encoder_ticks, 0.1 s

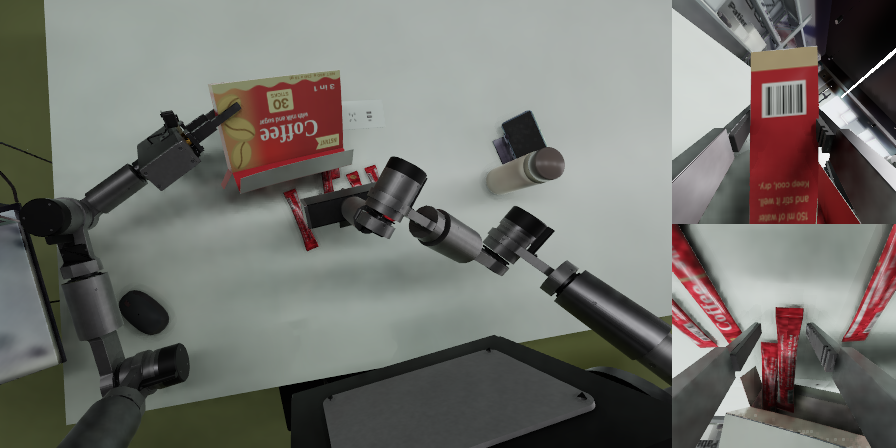R joints 141 -109 -136 -72 11 107 -130, 454 -9 27, 32 0 -95, -3 100 -1, 47. L joints -102 -88 88 -87 -89 64 31, 622 160 167, 46 -89 3, -58 -28 77, 45. Torso joints 577. Base. Camera 342 104 723, 6 -15 -99, -22 -97 13
3648,804,504,1231,2174,3264,565,47,892,1042,3054,1056,1040,2778,2398,45,577,0,0,2048

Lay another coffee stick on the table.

3648,793,504,1263,2164,3249,585,46,892,1042,3054,1056,1040,2778,2398,39,577,0,0,2048
